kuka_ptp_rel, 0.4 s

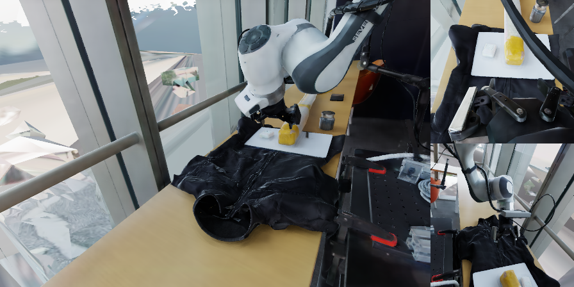R joints 16 23 -13 -121 -49 135 -53, 571 -82 133, 6 -62 -78, -100 -9 0, 88. Camera 347 563 407, 55 -72 -44, -82 -56 -10

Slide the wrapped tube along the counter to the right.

PTP_REL {A1 0.10, A2 0.46, A3 -1.57, A4 -0.33, A5 -3.72, A6 0.01, A7 1.66}
GRIP(88.2)
